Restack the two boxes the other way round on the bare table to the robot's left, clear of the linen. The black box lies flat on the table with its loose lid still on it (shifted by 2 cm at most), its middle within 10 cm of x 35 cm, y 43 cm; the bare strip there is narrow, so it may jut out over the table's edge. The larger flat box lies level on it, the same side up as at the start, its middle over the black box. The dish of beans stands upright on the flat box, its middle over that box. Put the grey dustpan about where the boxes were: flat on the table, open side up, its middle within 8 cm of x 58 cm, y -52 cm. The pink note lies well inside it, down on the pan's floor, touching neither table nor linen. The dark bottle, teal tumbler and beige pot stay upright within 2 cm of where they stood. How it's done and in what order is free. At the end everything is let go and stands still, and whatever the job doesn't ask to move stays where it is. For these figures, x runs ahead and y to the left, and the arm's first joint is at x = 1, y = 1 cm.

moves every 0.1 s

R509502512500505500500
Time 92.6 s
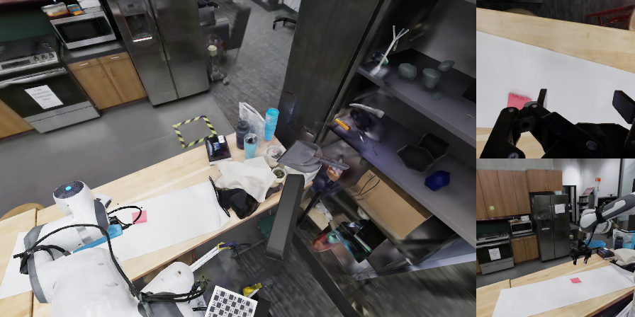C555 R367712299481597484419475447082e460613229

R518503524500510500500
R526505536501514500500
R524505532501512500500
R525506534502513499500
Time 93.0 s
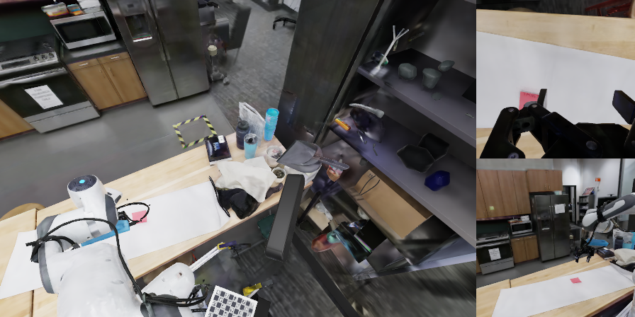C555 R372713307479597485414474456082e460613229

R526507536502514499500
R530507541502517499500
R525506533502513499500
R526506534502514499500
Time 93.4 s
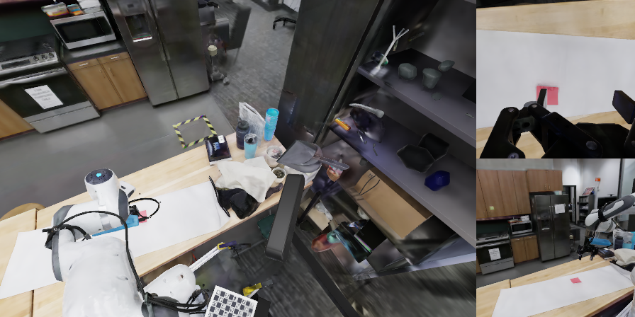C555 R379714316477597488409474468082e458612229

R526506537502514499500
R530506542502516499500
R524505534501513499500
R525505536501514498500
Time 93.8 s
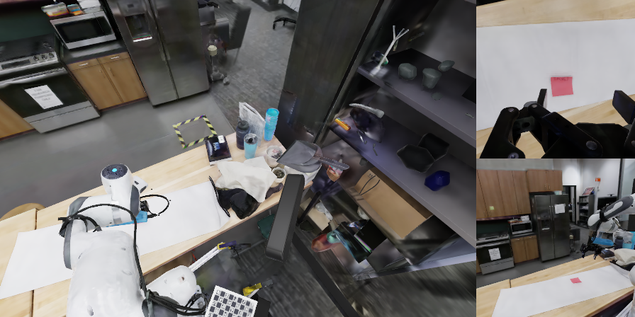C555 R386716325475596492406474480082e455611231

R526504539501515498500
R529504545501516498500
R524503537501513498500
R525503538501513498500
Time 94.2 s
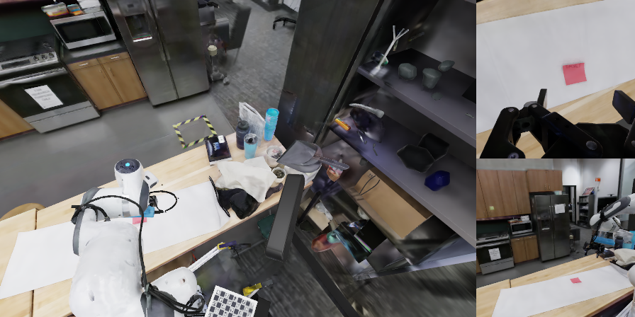C555 R392717334474596496404473492082e453610234

R526504540501514498500
R530504545501516498500
R525503537501513498500
R526504538501514498500
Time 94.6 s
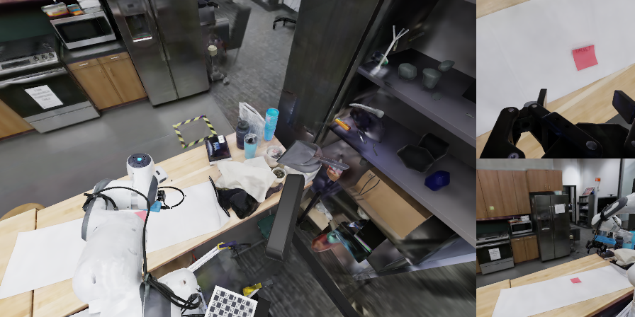C555 R399718343473596500404473504082e450609239

R527504540501515498500
R530504544501517498500
R525503536500513498500
R526504537500513498500
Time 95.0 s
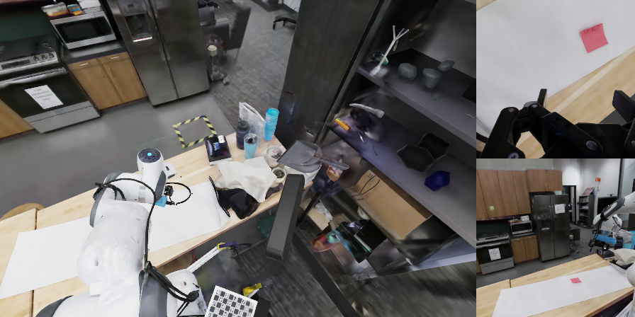C555 R406719352474597503405474517082e447608244

R527504540500514499500
R530505545501517499500
R524504537501513499500
R524504538500514500500
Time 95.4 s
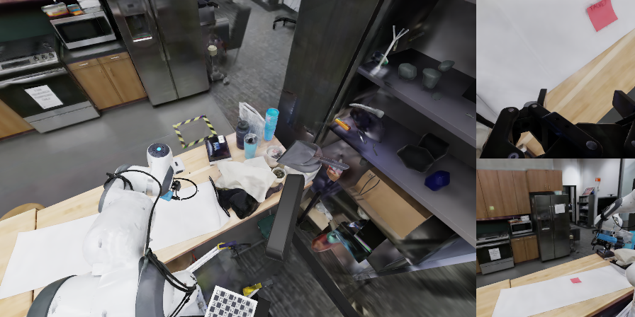C555 R414721362476597507407475528082e445608250

R523504539500515500500
R527504544501517501500
R522503537501514501500
R523504538500514501500
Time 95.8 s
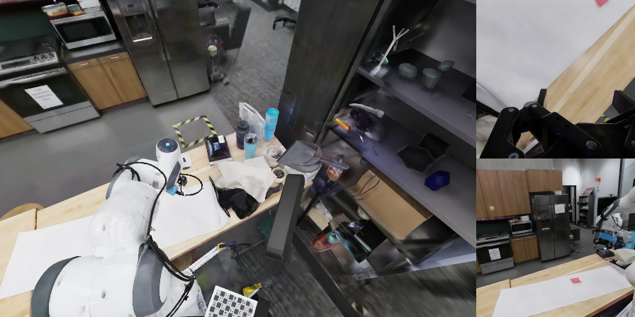C555 R420722371477597511412475540082e443608257

R525504540500515500500
R528504545501517500500
R522503537501514500500
R523504538501514501500
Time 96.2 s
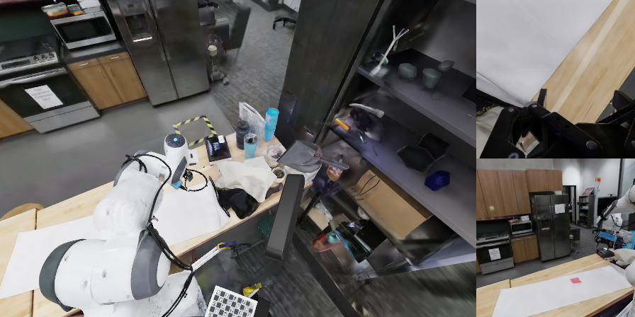C555 R427723380479597514418475551082e440609264

R525504540501515501500
R529504545501517501500
R524503537500514500500
R524504539500514500500
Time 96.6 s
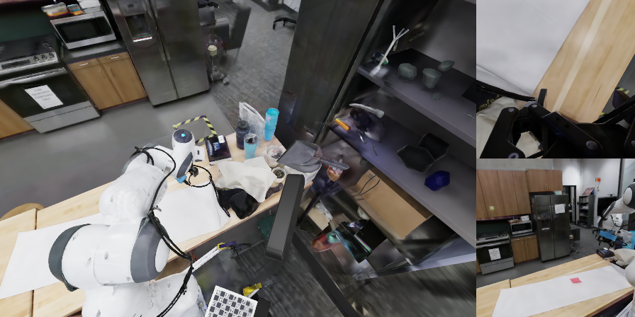C555 R434724389481597517425474561082e438611272

R524505541501515501500
R528504546501517501500
R524504538501514501500
R525504539501514500500
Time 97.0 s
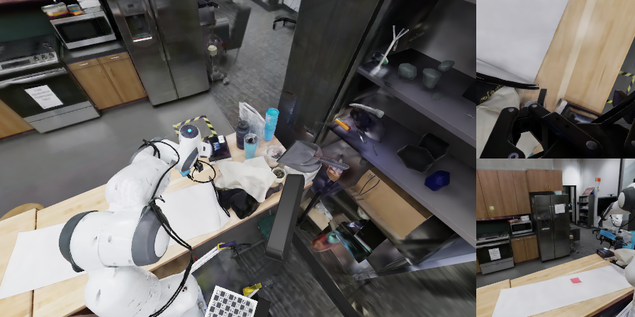C555 R440726399483596520434474571082e437613280

R525504541501515500500
R529504546501517501500
R523503538501514501500
R525504539501514501500
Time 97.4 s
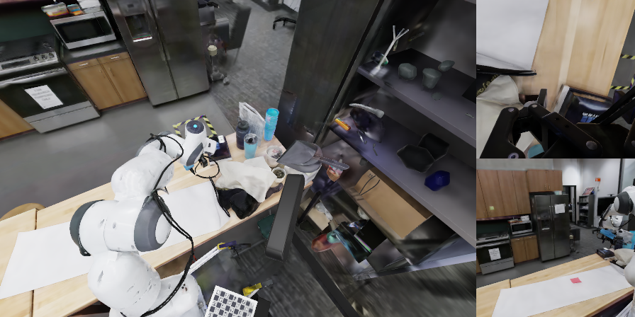C555 R447727408486596522444473579082e435617287

R526505541501515501500
R529504545501517501500
R523503537501513501500
R524504538500513501500
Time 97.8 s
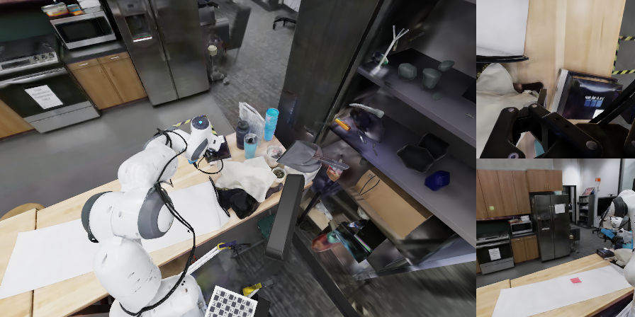C555 R454728418489596525455472585082e434622295

R525504540500514501500
R528503544500516502500
R522502536500513502500
R523503537500513502500
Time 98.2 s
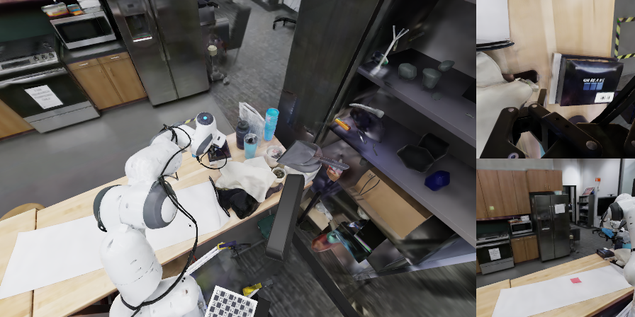C555 R461729427493596528466472590082e434628302

R524504539500514502500
R526503541500516502500
R522503536499513502500
R520503533499511502500
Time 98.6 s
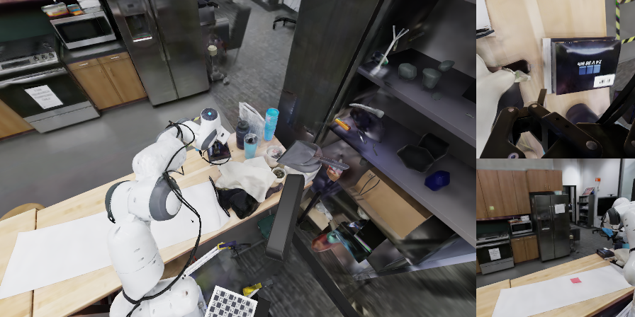C555 R468731436496596528478471593082e435634309

R517502530500510502500
R515501528500509502500
R513500524500508502500
R511500521500507502500
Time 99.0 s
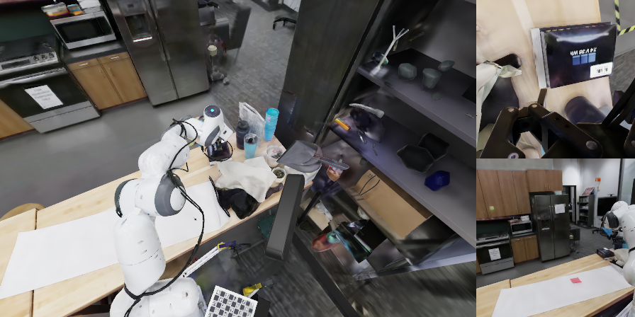C555 R472732442498596529486471595082e436640314

R510499518500506502500
R508499516500506502500
R508498514500505502500
R507498513500505502500
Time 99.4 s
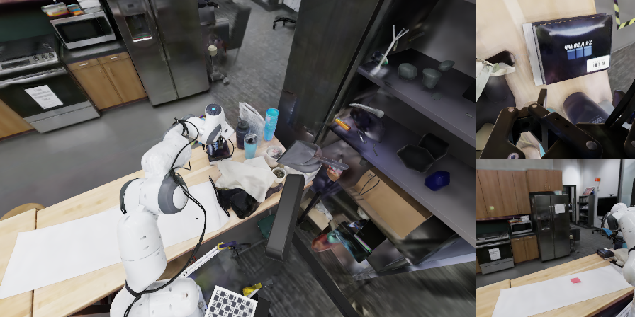C555 R474732446500596529490471595082e437643317

R507498513500505502500
R505498511500504502500
R504498508499503502500
R502498506499502503500
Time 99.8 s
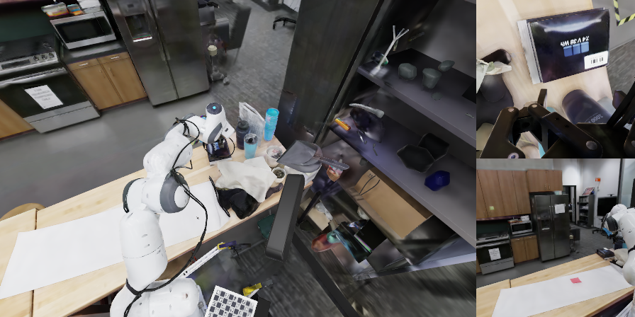C555 R475733447501596529492471595082e437646318

R501497505499502503500
R501497504
R501497504
R501497503
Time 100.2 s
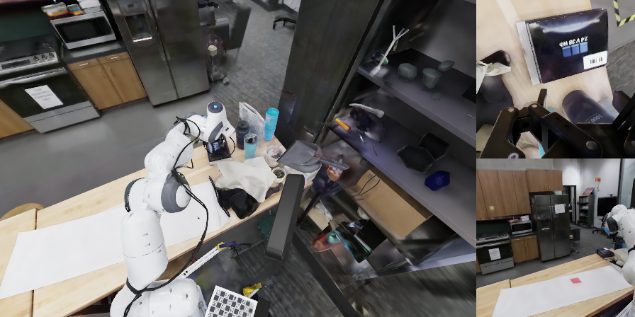C555 R476732448499596529494471596082e438646319

R501498502
hold
hold
hold
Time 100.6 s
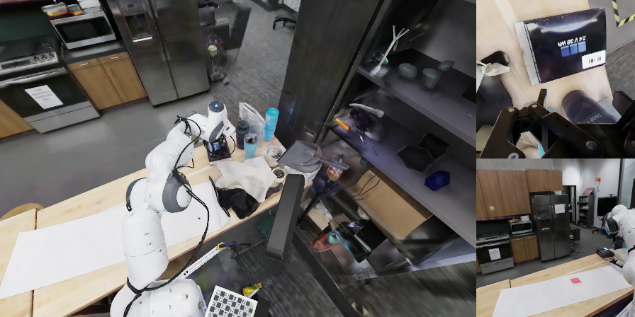C555 R476732449499596529495471596082e439647319

hold
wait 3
R498515498501500499491
R497530496501500499491
R496543494502500499493
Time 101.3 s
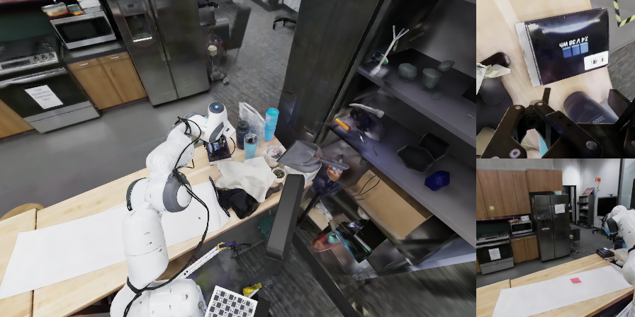C555 R476735448499596528495472596073e438648320

R496539495
R495541494502499498500
R495541494503499498500
R494543493503499498500
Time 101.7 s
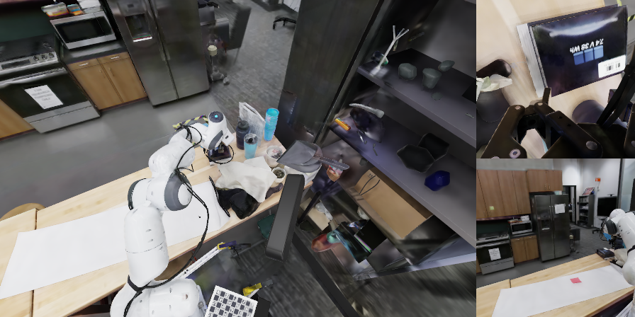C555 R475748447499596529497471596073e437652322

R495534493503498498500
R496536493503498498500
R496537494503498498500
R497537495503498499500
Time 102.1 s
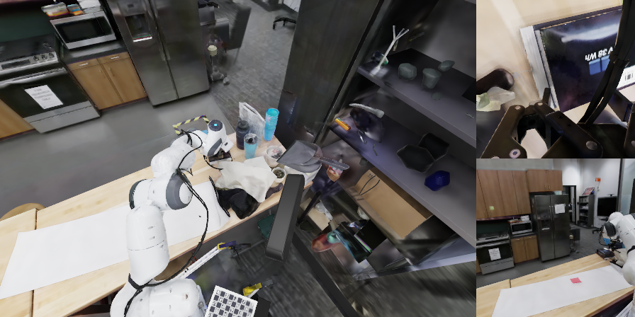C555 R473759446500596529498471596073e437656323

R499537496502497499500
R498526503504496499500
R498515511507495499500
R495503519510494499484
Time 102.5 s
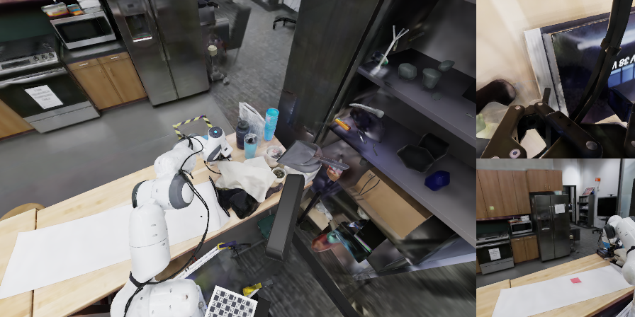C555 R472768446499595531496469595072e437660325

R492497525512492500484
R491494527513491500486
R491494530514491500495
R489497530514492500492
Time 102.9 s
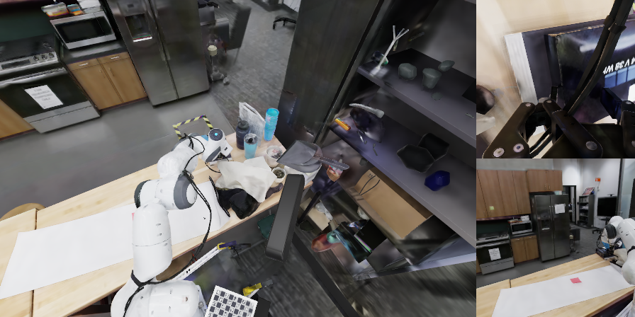C555 R470767452495591540491459591056e439661326

R488498530514492500492
R487499531514493500494
R486500531514493500500
R486501530513493500500
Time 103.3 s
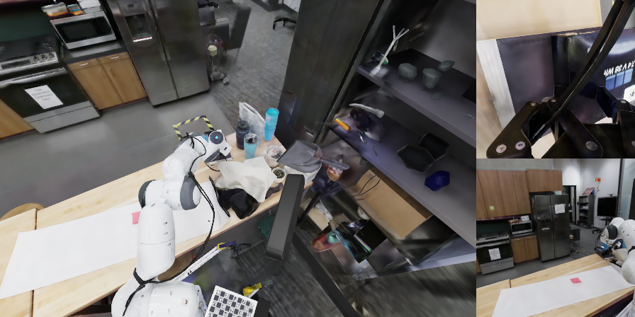C555 R466767459491586550487450585049e442664327

R486501530513493500500
R488501530512493500500
R491500528512494500500
R494500525510495499500
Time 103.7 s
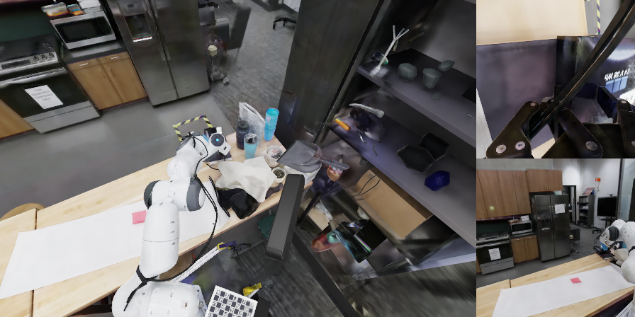C555 R463768465486582556485442580050e445669328

R495500522509496499500
R495500520508496499500
R495499519508497499500
R495499518508497499500
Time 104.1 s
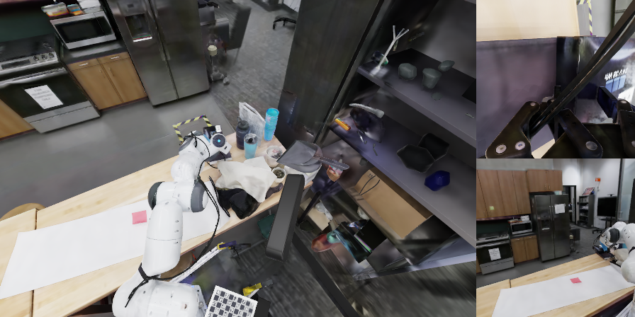C555 R462768469484579559484438577050e446674329

R495499517508497498500
R495499515507497498500
R496499512506497498500
R496499509505498498500
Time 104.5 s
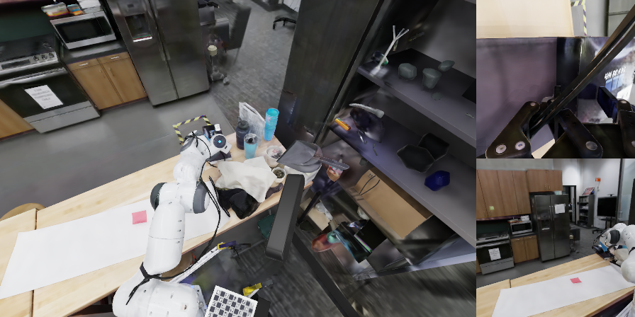C555 R461768472482577562483436575050e447677329

R497499507504498498500
R497499506504499498500
R497499505503499498508
R497500504503499497508
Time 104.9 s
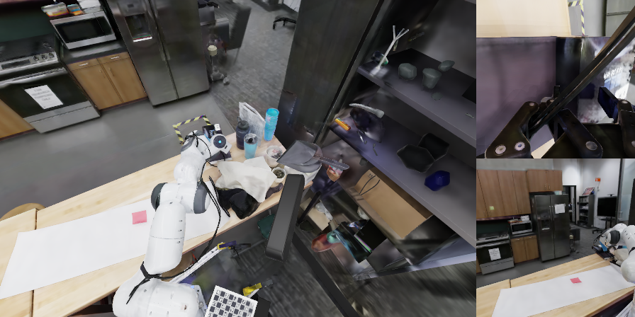C555 R461767473482576563482434573055e447678329

R497500503503499498506
R499502501
hold
hold
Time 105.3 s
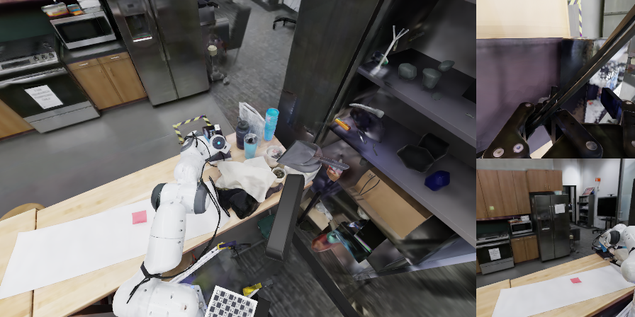C555 R460768474483574565481433572058e447679329

hold
R502501498
R502503497
R502503497
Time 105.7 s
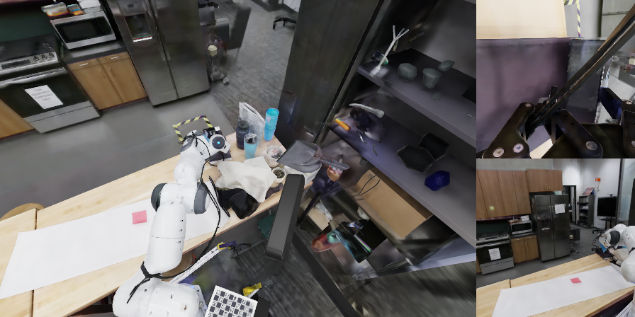C555 R460767474483574565481432571058e447679329

R502503497
R501502497
R501502497
R501502497
R501502497
R501502497
R501502497
R501502497
R501502497
R501502497
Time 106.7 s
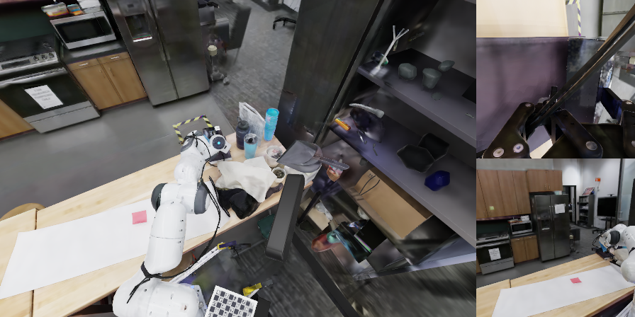C555 R460768474483574565481433571058e447679329

R500501498
R500501498
hold
hold
hold
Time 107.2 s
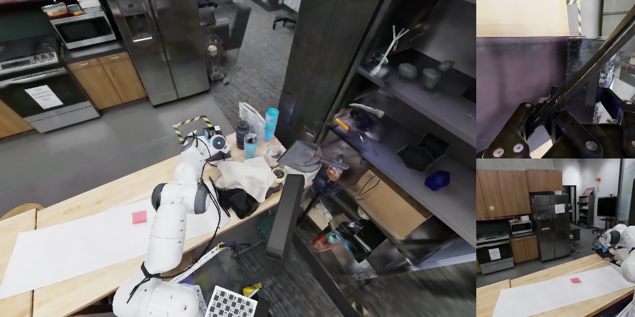C555 R461768474483574565481433572058e447679329

hold
hold
hold
hold
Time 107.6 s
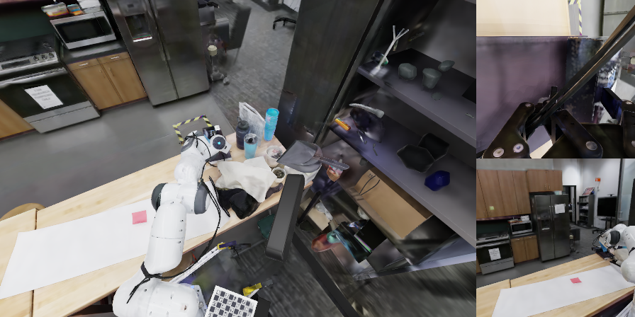C555 R461768473483574565481433572058e447679329

hold
R498499500
R498499500
R498499501
R497498503501500500500
R497498506503500501500
R496498509505500501492
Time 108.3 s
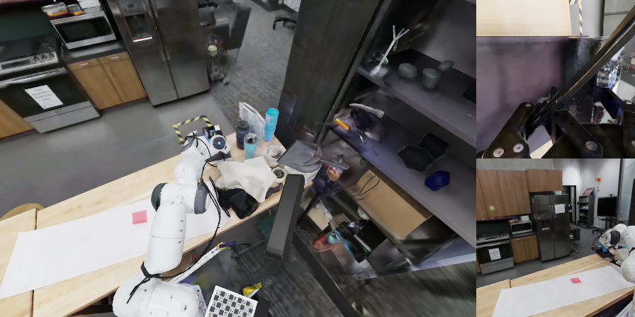C555 R461768473483574565481433572057e448678329

R495497512507500501492
R494498514508500502493
R494501515508500502500
R495501517509500502500
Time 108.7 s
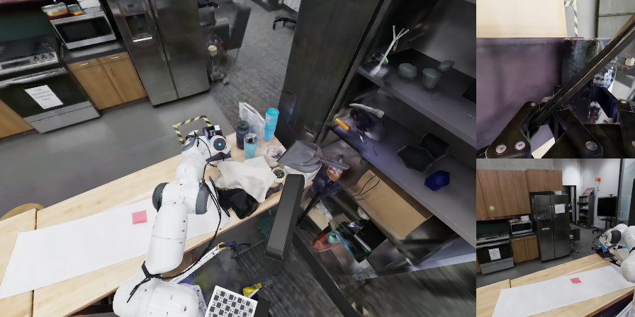C555 R460767474481572567481430569049e449679329

R495501519510501502500
R495501521511501502500
R495501522511502502500
R497502519509502501500
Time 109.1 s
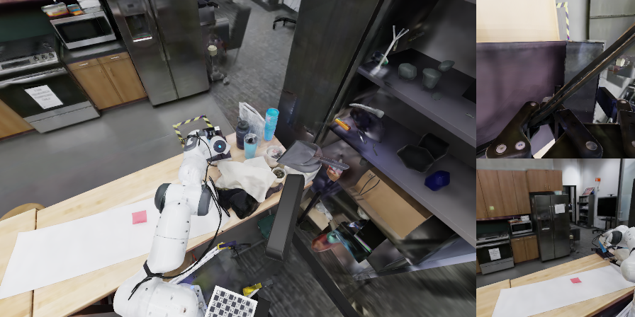C555 R458767477479567571482426565049e450682330

R500503515507502501500
R502503512505502500500
R503503510505502500500
R504503509504502500500
